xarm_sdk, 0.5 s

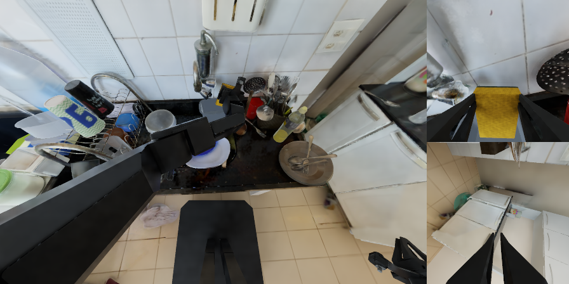R 134 -551 101, 82 -45 -35, 40 0 92, 11. L 746 -52 191, 100 5 -8, 2 -95 -31, 66. Base. Camera 218 27 570, 50 0 -86, 0 -100 0
right.set_servo_cartesian([134.1, -551.4, 100.9, 111.1, 10.4, 64.9])
right.set_gripper_position(96)
left.set_servo_cartesian([746.0, -52.2, 190.7, -105.0, -71.3, -72.8])
left.set_gripper_position(558)
base.move(0.0, 0.0, 0.0)

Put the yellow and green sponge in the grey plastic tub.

right.set_servo_cartesian([134.2, -551.5, 100.9, 111.0, 10.5, 65.0])
right.set_gripper_position(98)
left.set_servo_cartesian([754.2, -38.6, 135.9, -145.4, -65.8, -32.1])
left.set_gripper_position(521)
base.move(-0.1, 0.2, 0.0)
